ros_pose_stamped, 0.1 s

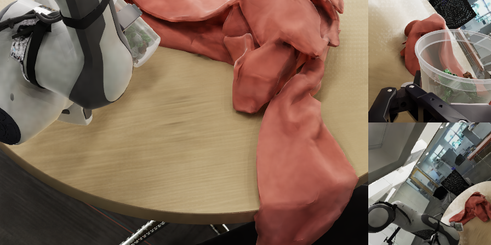R 592 303 96, 75 61 -26, 54 -34 77, 82. Camera 295 -461 768, 32 58 -75, 88 -47 1
pose: {position: {x: 0.5922, y: 0.3026, z: 0.0961}, orientation: {x: 0.552, y: 0.569, z: 0.605, w: 0.074}}
gripper: {position: 0.0824}

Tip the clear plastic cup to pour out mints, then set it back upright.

pose: {position: {x: 0.5966, y: 0.3076, z: 0.0953}, orientation: {x: 0.521, y: 0.596, z: 0.600, w: 0.116}}
gripper: {position: 0.0828}
